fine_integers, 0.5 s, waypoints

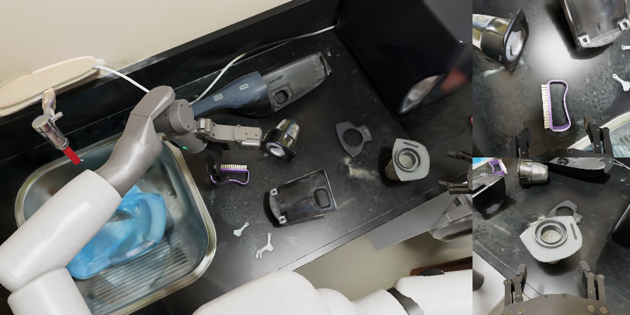R 181 -544 125, 66 56 -49, 65 -76 0, 71. L 417 -89 101, -18 -35 -92, -90 45 0, 71. Camera 112 21 997, 32 -14 -94, -41 -91 0
18143,-54398,12481,-22984,-8407,-13428,7114,41668,-8873,10068,14649,-23654,2981,7124

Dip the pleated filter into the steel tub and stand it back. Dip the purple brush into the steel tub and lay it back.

18140,-54398,12552,-22969,-8420,-13410,7220,41804,-8803,10051,14647,-23775,2954,7212
